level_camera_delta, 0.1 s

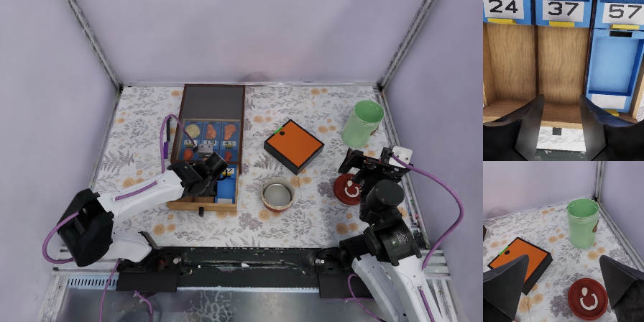R 321 675 395, 23 3 97, 97 10 -24, 87. L -143 877 393, -5 86 51, 100 6 0, 44. Camera 966, -2 87 49, 100 2 0

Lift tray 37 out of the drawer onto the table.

R500500500 L515494539505504495501
